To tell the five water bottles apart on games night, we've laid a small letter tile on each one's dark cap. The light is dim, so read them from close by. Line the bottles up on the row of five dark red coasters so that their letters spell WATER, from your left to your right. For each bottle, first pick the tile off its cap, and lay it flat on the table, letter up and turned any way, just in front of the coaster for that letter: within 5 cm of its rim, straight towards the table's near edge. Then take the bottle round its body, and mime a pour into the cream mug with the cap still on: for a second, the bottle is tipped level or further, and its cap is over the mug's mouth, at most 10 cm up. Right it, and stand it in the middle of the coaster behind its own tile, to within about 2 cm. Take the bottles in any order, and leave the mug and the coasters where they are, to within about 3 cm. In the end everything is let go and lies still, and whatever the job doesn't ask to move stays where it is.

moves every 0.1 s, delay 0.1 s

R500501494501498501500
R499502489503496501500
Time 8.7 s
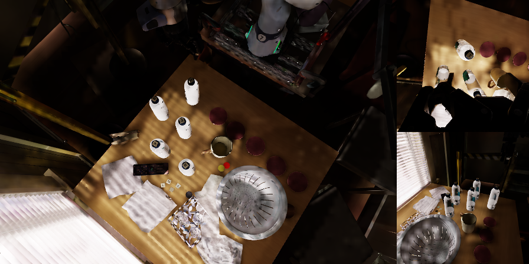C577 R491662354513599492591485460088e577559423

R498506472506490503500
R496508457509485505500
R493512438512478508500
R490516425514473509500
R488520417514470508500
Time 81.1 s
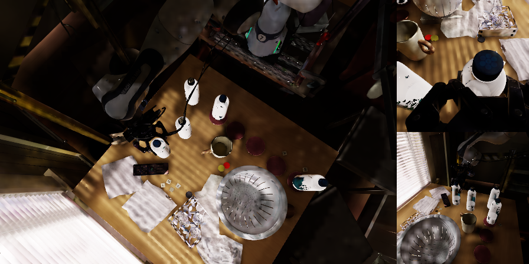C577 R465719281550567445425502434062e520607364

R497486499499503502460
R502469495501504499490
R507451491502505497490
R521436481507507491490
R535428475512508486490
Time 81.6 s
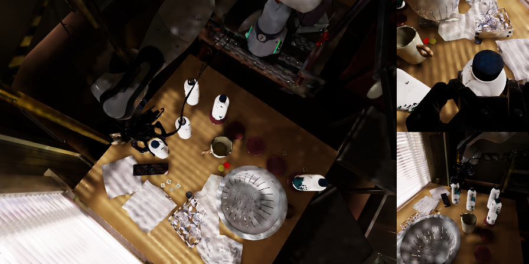C577 R464712278549566444422506438061e522604364

R549431475518508482490
R555438477522508480490
R559450486526508479490
R559459493528509479490
R560472504531508479490
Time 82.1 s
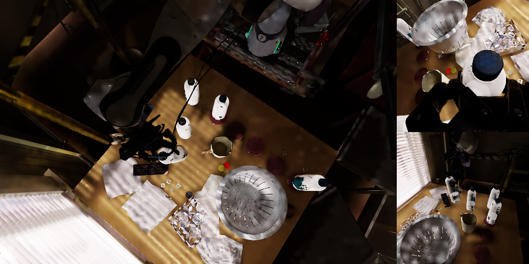C577 R483692268561565455422541453061e529596362

R561480512534508480490
R562491520536506481490
R564498525538506481490
R565506530539505482490
R565513534539505482490
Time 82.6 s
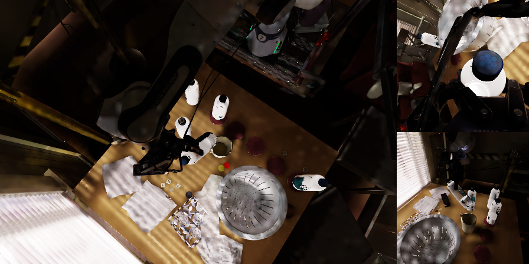C577 R506690273575562479435574487061e535595358

R565520538540504483490
R564524540540503484490
R561526542541502484490
R559526543540501485490
R551522540536500487490
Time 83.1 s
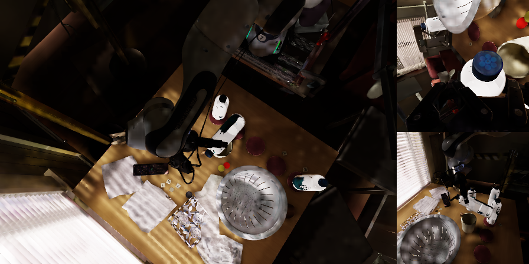C577 R528699285586550503451583527061e537599354

R543518536532500489490
R531510527523500492490
R521503520517500494490
R512496513509500496490
R506491508505499498490
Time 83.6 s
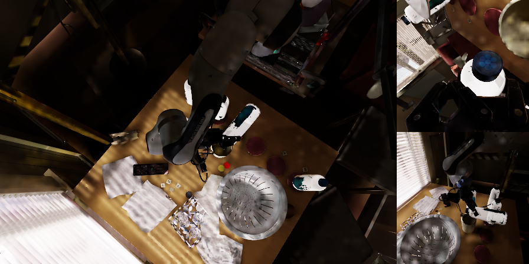C577 R541708295592536517461574555061e538606349

R504489505
R503489504
R503490504
R503490504
R503491503
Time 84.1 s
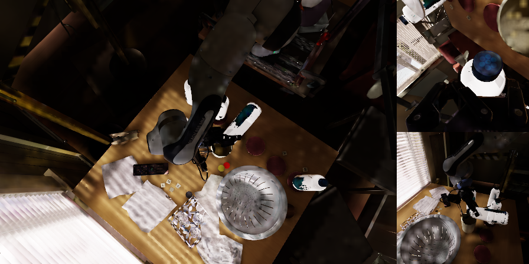C577 R542708296592534518462572557061e538606348

R502492502
R501494501
R501496501
R501498502
R501500502
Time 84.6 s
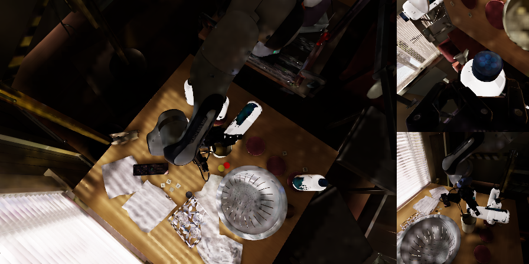C577 R542706296592535519461572557061e539605348

R501501502
R501502501
hold
hold
hold
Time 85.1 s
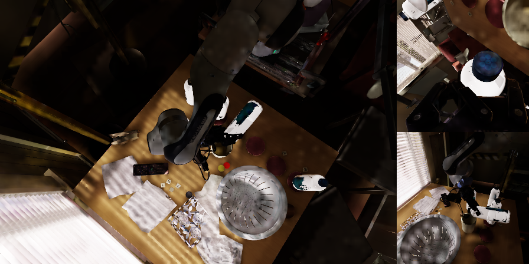C577 R542706297592534519461572557061e539604349

hold
R503500497496500501490
R506499495493500502490
R515498491485500504490
R523497486478500506490
R536495481470500509490
R546493477463500510490
